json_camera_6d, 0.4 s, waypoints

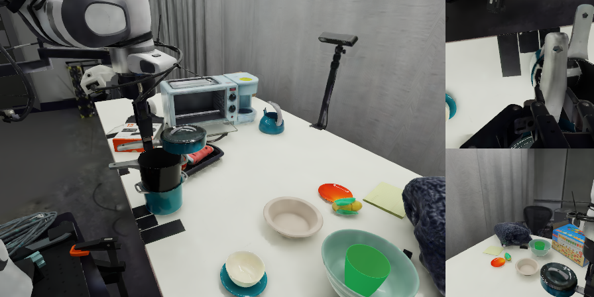R -181 -15 639, 0 88 48, -35 -44 82, 27. Camera 519, 0 -88 -47
{"arm": {"position": [-0.181, -0.015, 0.639], "rotation": [-0.936, 0.169, -0.310, -0.353, -0.445, 0.823], "gripper": 0.027}}

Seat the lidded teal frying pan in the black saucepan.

{"arm": {"position": [-0.211, -0.018, 0.665], "rotation": [-0.955, 0.142, -0.259, -0.296, -0.452, 0.842], "gripper": 0.000}}
